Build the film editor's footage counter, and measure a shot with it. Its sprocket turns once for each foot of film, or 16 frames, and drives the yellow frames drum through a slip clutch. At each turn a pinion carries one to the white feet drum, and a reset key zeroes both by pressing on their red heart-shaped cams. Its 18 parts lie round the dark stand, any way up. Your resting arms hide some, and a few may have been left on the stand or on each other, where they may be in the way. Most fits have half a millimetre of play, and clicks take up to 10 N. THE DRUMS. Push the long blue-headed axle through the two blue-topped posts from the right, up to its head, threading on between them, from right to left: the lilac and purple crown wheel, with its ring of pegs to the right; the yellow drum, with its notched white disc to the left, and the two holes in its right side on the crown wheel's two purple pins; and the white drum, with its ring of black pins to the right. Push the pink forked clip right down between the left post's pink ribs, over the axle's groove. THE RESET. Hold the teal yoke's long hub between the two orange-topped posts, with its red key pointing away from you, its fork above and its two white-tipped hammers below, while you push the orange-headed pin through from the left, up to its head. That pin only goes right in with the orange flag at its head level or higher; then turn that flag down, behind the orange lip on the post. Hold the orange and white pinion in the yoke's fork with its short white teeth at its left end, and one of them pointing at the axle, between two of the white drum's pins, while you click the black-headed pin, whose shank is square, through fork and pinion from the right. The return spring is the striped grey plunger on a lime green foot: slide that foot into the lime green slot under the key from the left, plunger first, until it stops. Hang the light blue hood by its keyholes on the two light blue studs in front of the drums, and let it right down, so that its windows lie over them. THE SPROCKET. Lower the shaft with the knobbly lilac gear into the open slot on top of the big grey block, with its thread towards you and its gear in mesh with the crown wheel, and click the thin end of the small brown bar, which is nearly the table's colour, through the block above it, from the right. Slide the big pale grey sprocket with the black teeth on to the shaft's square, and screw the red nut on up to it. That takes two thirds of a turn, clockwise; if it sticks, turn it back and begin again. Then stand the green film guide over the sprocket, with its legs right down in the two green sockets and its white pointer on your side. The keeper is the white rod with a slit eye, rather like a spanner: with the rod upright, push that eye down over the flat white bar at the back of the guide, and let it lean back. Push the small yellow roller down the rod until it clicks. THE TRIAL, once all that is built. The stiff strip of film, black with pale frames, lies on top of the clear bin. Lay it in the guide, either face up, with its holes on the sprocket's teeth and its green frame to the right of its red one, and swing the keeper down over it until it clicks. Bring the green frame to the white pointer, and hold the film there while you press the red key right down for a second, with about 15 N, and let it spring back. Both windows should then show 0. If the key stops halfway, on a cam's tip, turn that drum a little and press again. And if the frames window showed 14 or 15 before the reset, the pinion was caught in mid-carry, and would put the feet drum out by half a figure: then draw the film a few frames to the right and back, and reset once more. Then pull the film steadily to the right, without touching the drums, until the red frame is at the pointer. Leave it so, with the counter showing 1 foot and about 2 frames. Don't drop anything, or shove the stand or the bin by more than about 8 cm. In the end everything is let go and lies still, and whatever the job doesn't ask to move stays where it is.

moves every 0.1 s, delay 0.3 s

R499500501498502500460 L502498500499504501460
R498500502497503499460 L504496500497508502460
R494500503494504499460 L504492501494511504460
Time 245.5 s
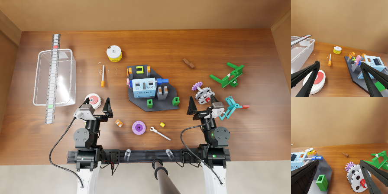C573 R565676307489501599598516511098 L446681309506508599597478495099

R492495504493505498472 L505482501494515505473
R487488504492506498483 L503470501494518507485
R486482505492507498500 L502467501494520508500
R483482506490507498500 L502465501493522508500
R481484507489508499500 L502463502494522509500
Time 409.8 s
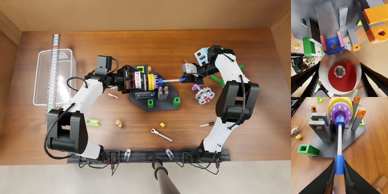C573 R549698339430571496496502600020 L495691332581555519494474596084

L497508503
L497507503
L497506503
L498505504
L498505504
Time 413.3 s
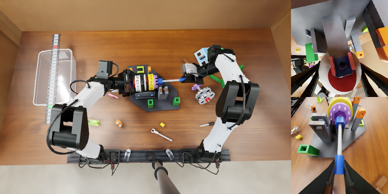C573 R549698339430571496496502600020 L495699330582554518494476597084

L497500509504499503490
L498502509504499503490
L498503508504499503490
L499504508504499503490
L499505506503499502490
L499507505502499502490
L499506503
L499504503
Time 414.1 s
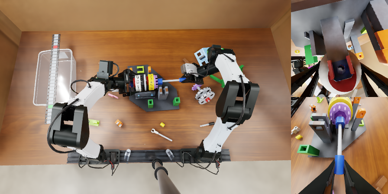C573 R549698339430571496496502600020 L495700332582554519494475597084

L499502503
L499501504
L499501503
L499501504
L499501503
L499501502
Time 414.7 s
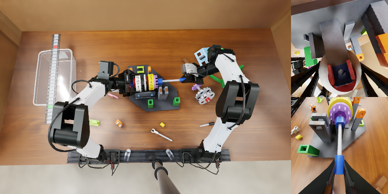C573 R549698339430571496496502600020 L495701332582554519494475597084

hold
hold
hold
hold
R498500500500500500507 L500500501501500500507
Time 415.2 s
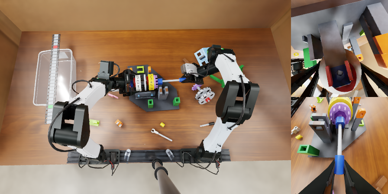C573 R549698339430571496496502600020 L495701332581555520494473596084

R496501500
R494501500
R492501499 L500501500
R491501498
R491500497499500501500 L500501501
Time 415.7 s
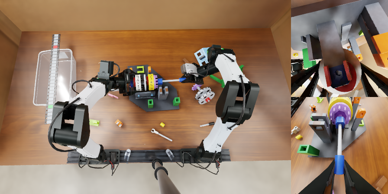C573 R549698339430571496496502600020 L495701333581555521494472596084

R491499497
R490499497 L499500500
R489499497
R490498497499500501500
R490497497
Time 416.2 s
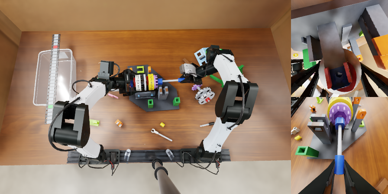C573 R547699339429571496496502600020 L495702333580556521494473596085

R488497497 L499499499
R486497497499500502500 L500498499
R485497497 L500498499
R483497497 L500498499
R481497497499499503500 L500498500
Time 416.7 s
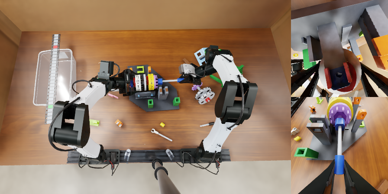C573 R546699339429571496496502600020 L495702333580556521494473596085

R479497496499499503500
R477497496499498504500
R478497496498498504500
R478497496498498504500
R478497496498498505500
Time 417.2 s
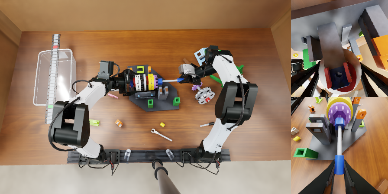C573 R546699339430571497497501600020 L495702333581555521494473596085

R478497496498498505500
R478497496498498505500
R478497496498498505500
R478497496498498505500
R478497496498498505500
R478497496498498505500
R478497496498498505500
R478497496498498505500
R478497496498498505500
R478497496498498505500
R500500500500500500500 L500500500
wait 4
R499499500500499500500
R500499500
R502499502
R501499502
R501499502
R501499502
R501499502
R501499502
R501499502
R501499502
R501500502
hold
hold
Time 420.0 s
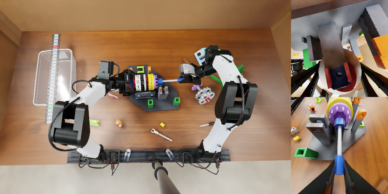C573 R546699339430572497496501600020 L495702333581555521494473596085

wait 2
R499499500500500501500 L500499500
R496498499500499502500 L501498500
R494498499 L501499500
R493497499499499503500 L502499499
R491497498499499503500 L502499498
R489496498499499504500 L502498498
R488496497500498504500 L502497499
